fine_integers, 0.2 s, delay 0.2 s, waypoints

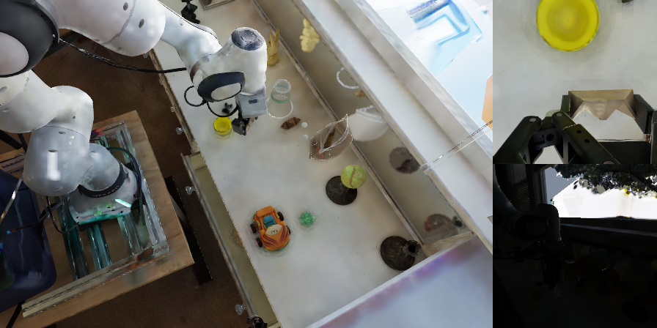R 450 -13 58, 0 0 -100, 84 55 0, 64. Camera 236 -462 877, 17 37 -91, 91 -42 0
45023,-1327,5840,14939,27564,-31,6401

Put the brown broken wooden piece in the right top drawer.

40184,-8171,8684,12007,28894,792,2354
